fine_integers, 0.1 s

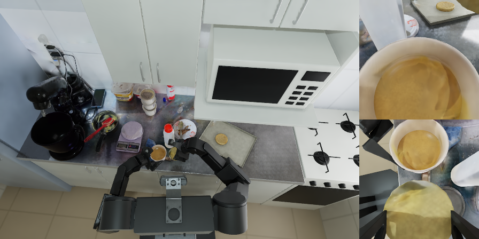R 363 -10 169, 12 52 -85, 97 -23 0, 70. L 385 108 88, 50 -73 -46, -83 -56 -1, 93. Camera -117 -19 1274, 54 -1 -84, -3 -100 0
36336,-984,16940,-21395,-16893,-6107,6991,38531,10788,8809,20626,-11072,12533,9279

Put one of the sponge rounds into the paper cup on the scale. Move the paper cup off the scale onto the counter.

36765,285,16647,-21362,-16930,-6084,7016,38279,10797,8681,20654,-10978,12510,9100
